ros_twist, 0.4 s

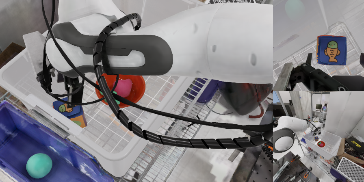R 812 142 154, 13 28 -95, 88 -47 -2, 88. Camera 385 388 840, 34 -45 -83, -80 -60 0

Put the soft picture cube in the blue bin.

twist: {linear: {x: 0.005, y: -0.002, z: -0.038}, angular: {x: 0.03, y: 0.01, z: -0.03}}
gripper: {position: 0.088}
